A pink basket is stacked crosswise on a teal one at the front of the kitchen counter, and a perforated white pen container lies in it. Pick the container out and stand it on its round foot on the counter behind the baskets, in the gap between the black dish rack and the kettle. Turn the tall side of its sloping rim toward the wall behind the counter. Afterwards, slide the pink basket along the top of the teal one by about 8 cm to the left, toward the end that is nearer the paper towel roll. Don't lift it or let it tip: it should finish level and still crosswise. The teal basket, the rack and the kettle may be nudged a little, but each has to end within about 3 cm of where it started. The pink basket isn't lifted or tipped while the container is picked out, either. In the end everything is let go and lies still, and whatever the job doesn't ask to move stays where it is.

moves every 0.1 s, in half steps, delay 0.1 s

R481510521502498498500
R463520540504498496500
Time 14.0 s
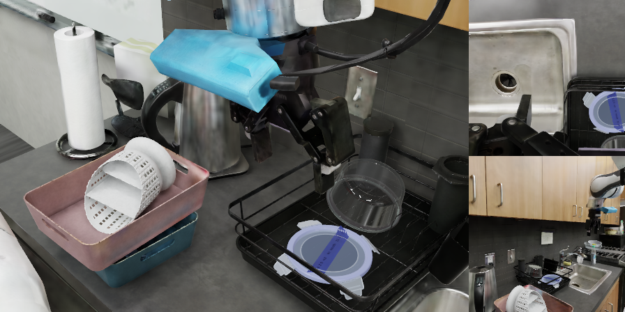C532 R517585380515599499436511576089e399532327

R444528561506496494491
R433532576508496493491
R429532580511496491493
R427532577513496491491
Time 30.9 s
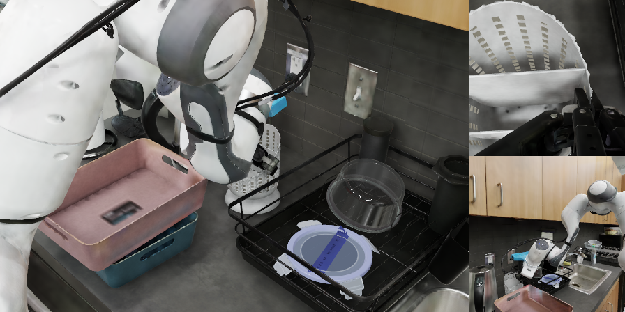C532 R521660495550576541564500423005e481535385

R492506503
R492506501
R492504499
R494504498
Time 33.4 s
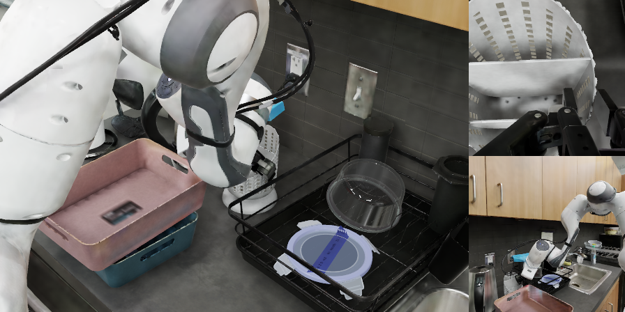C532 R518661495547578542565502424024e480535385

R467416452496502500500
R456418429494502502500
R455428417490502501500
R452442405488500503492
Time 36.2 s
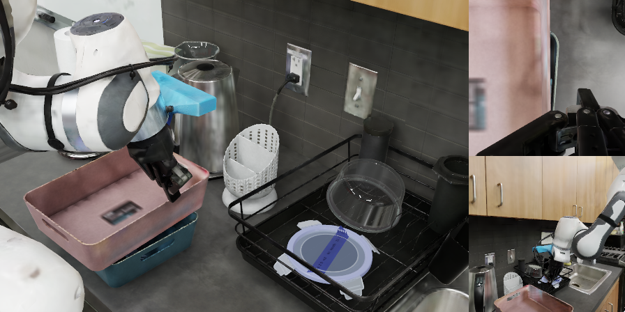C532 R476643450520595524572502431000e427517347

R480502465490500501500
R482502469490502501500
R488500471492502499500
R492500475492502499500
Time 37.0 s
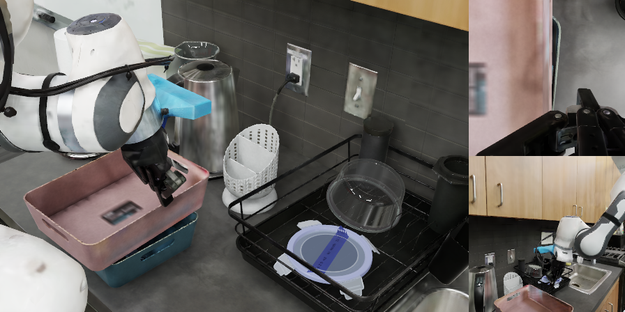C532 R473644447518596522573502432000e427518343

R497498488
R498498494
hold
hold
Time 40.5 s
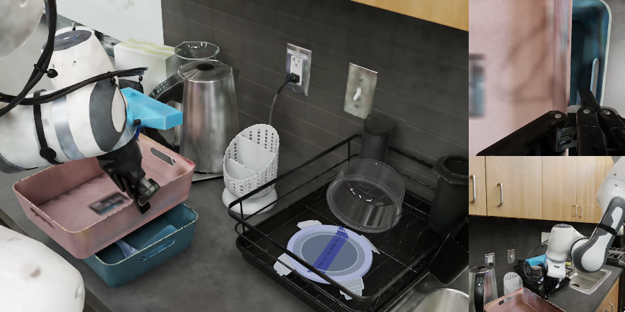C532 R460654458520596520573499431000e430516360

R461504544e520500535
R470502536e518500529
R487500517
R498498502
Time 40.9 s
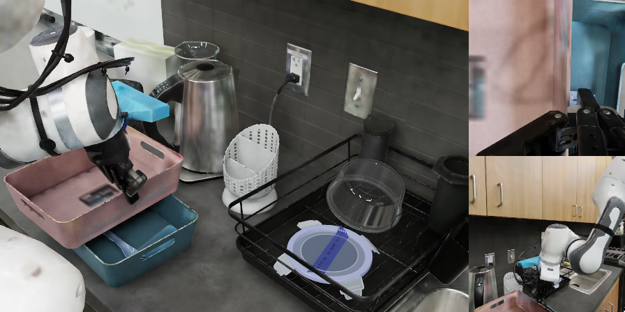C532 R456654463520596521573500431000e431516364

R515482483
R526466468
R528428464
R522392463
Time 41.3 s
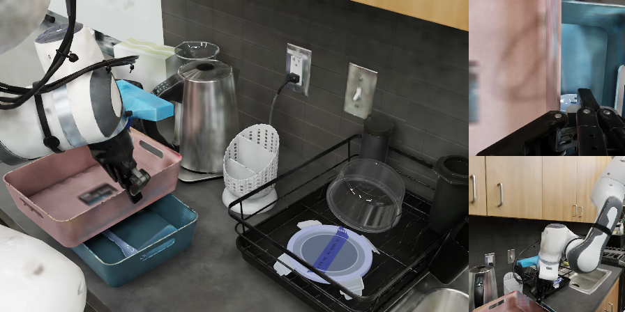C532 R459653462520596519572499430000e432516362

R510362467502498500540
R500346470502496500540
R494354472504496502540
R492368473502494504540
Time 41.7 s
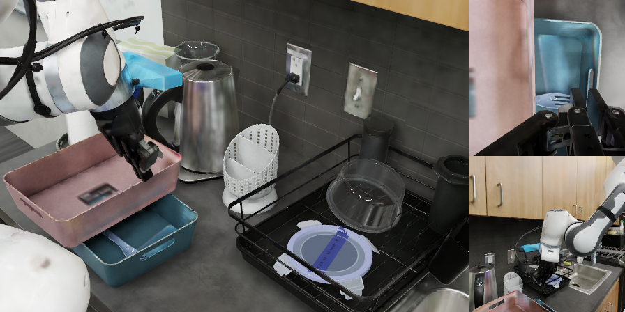C532 R463634460522596519571497429020e428518347

R490414475502494506540
R485452481502494506540
R483484485499494508540
R483498487499494508540
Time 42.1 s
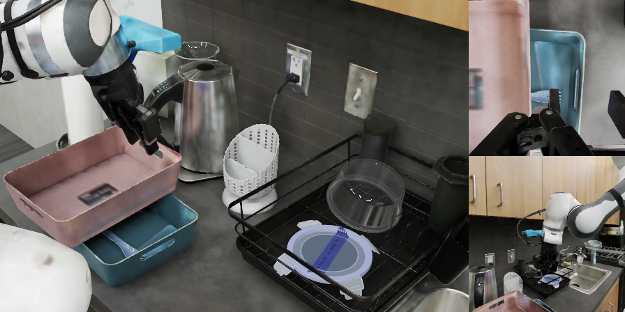C532 R464623458523595520571498429056e426520337

R483502487497494508533
R483500489499494508524
R485500489500496506515
R491498491500498504506
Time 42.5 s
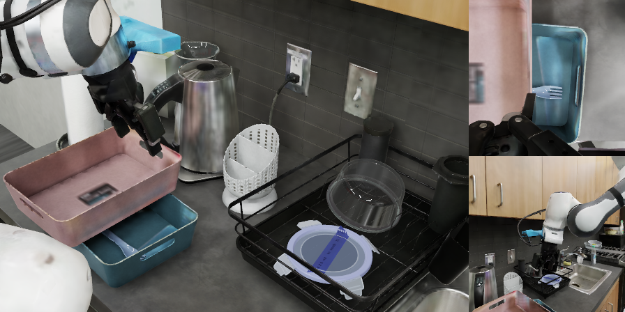C532 R463623458521596519572499430086e426520336

R495498492
R498498494
hold
hold
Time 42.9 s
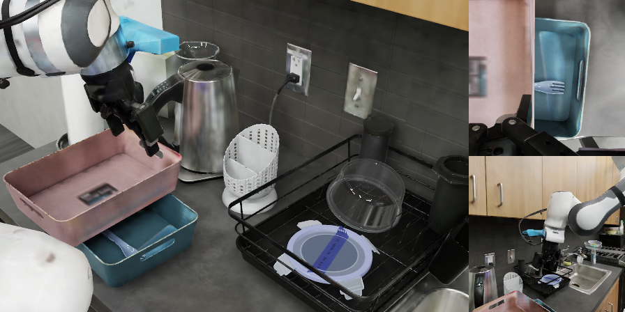C532 R462623457519596519572500431089e426520335

hold
hold
hold
hold
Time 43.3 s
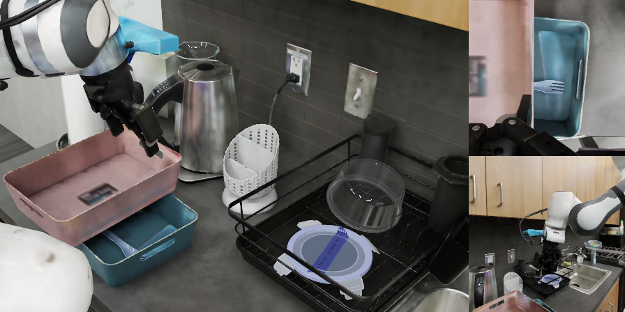C532 R462623457519596520572500431089e426520334

hold
hold
hold
hold
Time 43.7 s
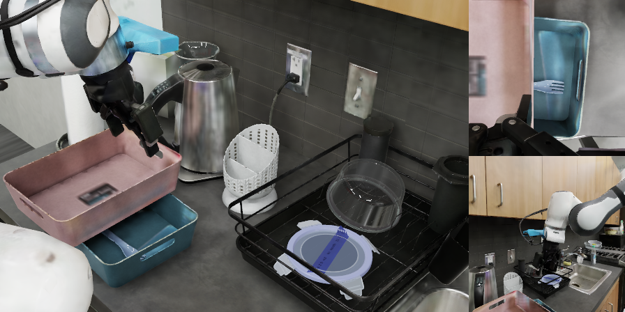C532 R462623457519596520572500431089e426520334

hold
hold
hold
hold
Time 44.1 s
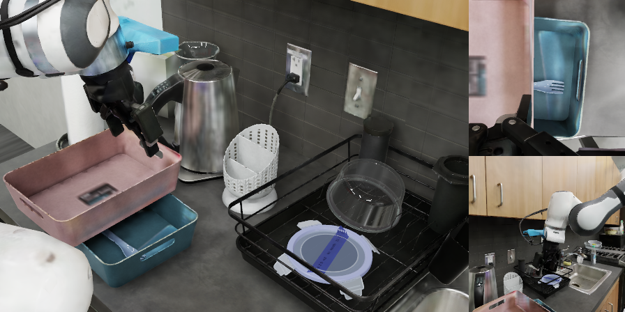C532 R462623457519596520572500431089e426520334

hold
hold
hold
hold
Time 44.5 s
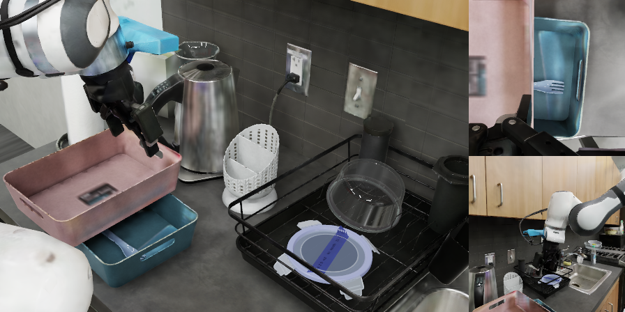C532 R462623457519596520572500431089e426520334

done
